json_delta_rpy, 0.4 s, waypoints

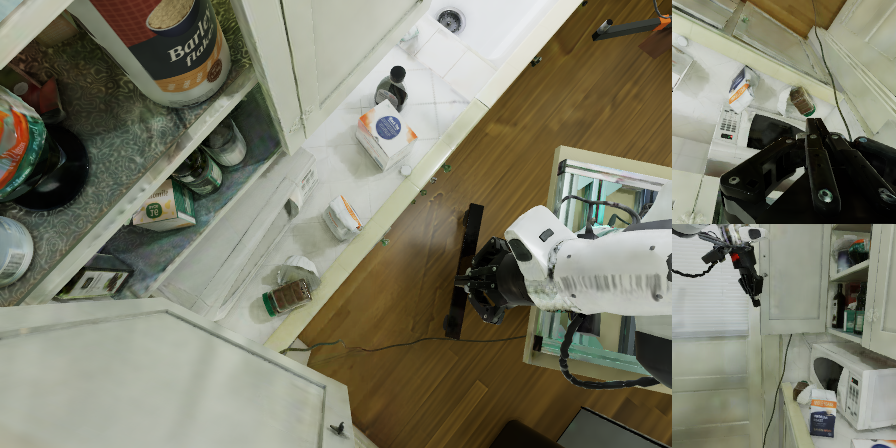R 407 154 492, 35 9 -93, -3 100 8, 0. Camera 612 209 1201, 3 -14 -99, -98 -21 1

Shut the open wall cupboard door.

{"arm": {"position": {"x": 51.1, "y": 170.1, "z": 3.7}, "rotation": {"roll": 14.5, "pitch": -7.1, "yaw": -11.0}}}
